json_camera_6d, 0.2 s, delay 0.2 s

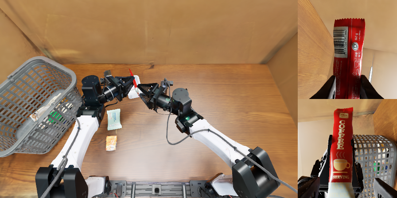R -33 -34 658, -87 -40 30, 2 57 82, 61. L -75 -80 681, 74 -49 47, 8 -62 -78, 25. Camera 858, -1 -47 -88
{"right": {"position": [-0.033, -0.034, 0.658], "rotation": [0.498, -0.715, 0.491, 0.018, 0.575, 0.818], "gripper": 0.061}, "left": {"position": [-0.075, -0.080, 0.681], "rotation": [-0.671, -0.616, 0.414, 0.084, -0.618, -0.782], "gripper": 0.025}}

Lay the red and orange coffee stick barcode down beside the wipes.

{"right": {"position": [-0.050, -0.045, 0.660], "rotation": [0.516, -0.713, 0.476, 0.006, 0.558, 0.830], "gripper": 0.060}, "left": {"position": [-0.076, -0.080, 0.681], "rotation": [-0.672, -0.614, 0.413, 0.085, -0.618, -0.782], "gripper": 0.022}}
